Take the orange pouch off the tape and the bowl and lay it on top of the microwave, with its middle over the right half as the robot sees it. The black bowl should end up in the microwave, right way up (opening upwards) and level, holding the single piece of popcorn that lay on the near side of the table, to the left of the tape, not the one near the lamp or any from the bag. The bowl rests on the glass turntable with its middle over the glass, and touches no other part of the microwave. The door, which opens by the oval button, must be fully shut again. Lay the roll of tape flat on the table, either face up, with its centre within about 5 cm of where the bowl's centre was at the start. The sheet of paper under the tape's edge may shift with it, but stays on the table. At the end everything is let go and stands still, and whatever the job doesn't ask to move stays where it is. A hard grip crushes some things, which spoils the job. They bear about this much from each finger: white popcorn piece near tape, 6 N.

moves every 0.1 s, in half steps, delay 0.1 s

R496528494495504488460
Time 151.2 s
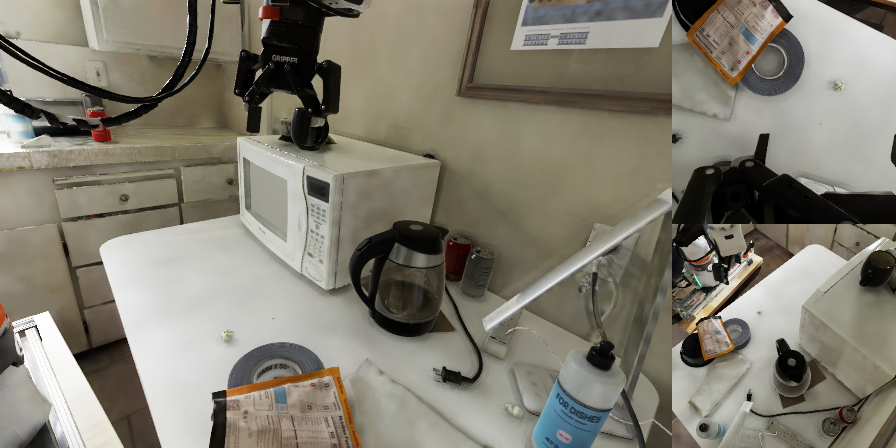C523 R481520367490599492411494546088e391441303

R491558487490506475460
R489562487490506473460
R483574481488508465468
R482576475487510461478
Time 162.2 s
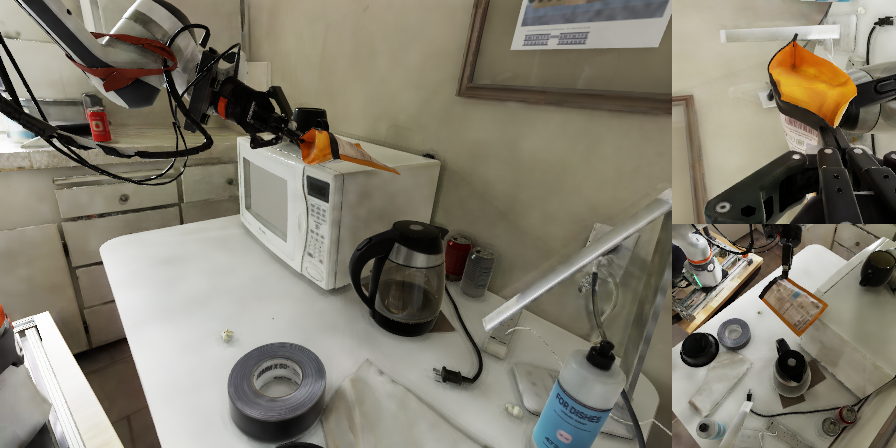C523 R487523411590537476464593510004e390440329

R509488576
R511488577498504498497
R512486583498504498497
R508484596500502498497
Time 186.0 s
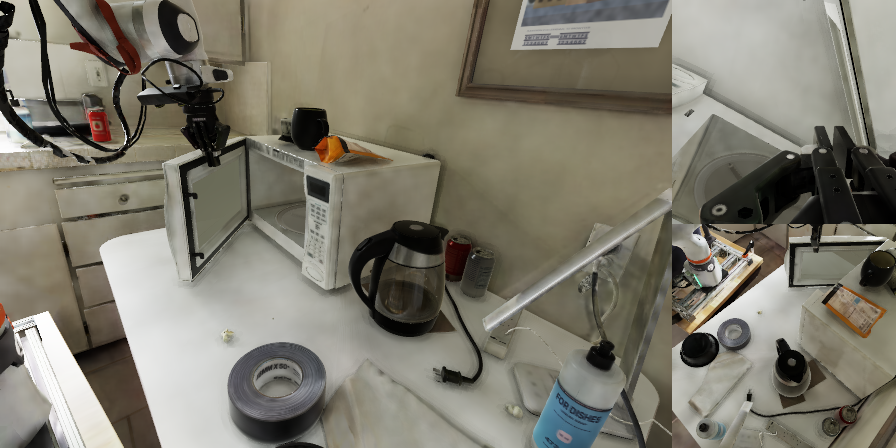C523 R428549451517598506409514539011e402441336

R404496506
R412498508
R411496514
R413496520
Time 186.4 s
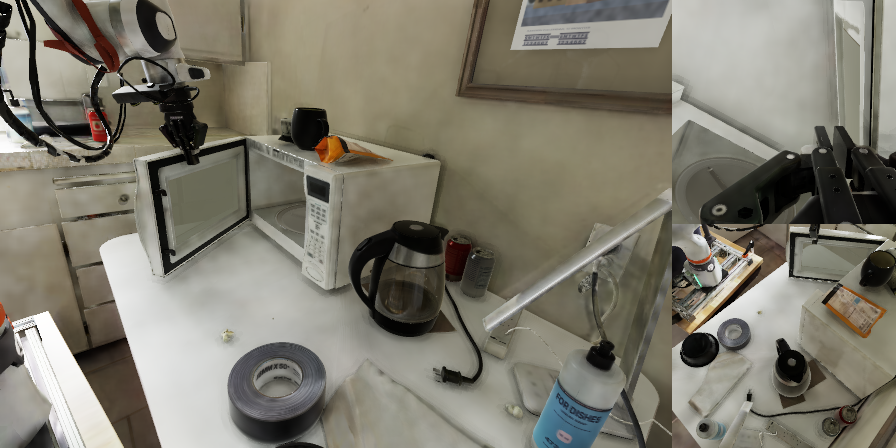C523 R415549452517598507409513539011e400441336

R419496524
R443498522
R454500525
R462502525
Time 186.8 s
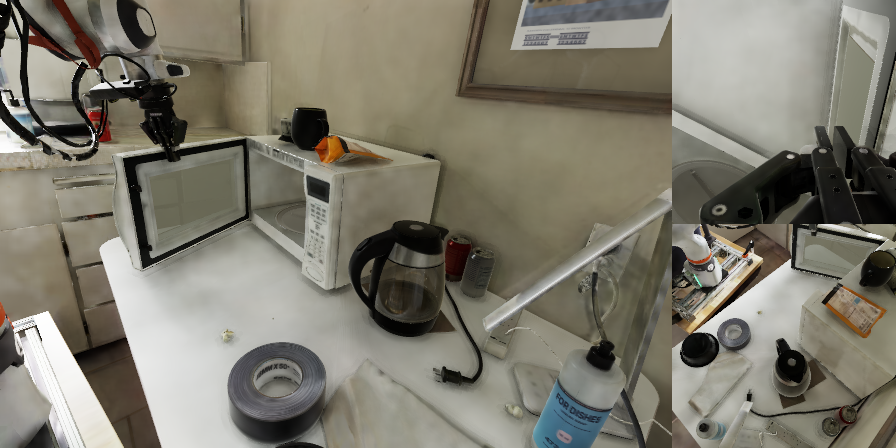C523 R403548453517598507409512539011e398441337

R462502527
R464504525
R467502522
R471502520
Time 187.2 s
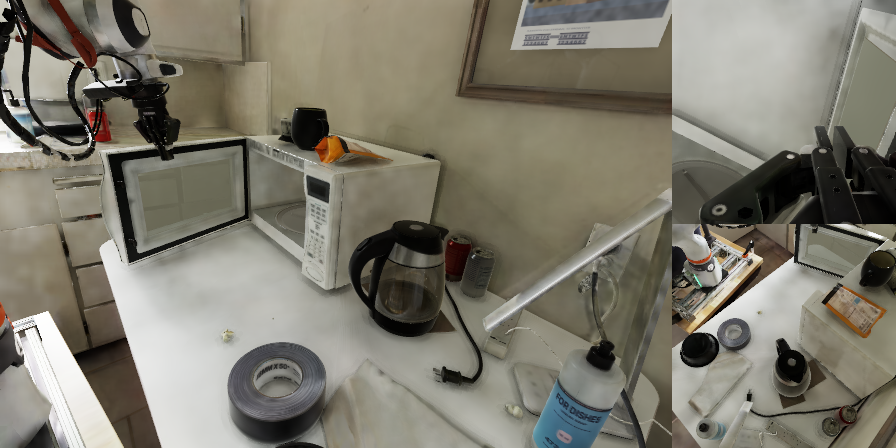C523 R399548455516598507409512540011e399441338

R473502520
R475502520
R473502518
R479502515
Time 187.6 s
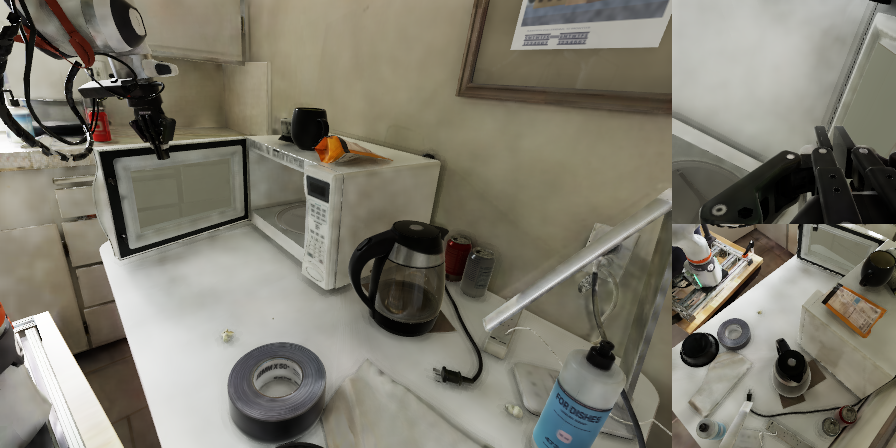C523 R396548456516598507409512540011e399442340

R483502515
R489502513
R493502513
R493502511
